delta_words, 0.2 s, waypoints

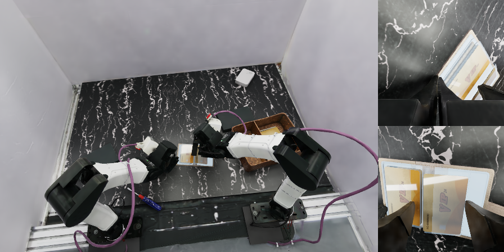R 35 860 418, -25 82 52, 96 28 2, 68. L -81 873 388, 12 76 64, 61 -57 55, 0. Camera 891, -2 84 54, 100 2 0

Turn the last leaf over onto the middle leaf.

R left 7 up 9 away 2 tipaway 1 tipleft 2 L left 5 down 8 near 2 tipnear 1 tipleft 2
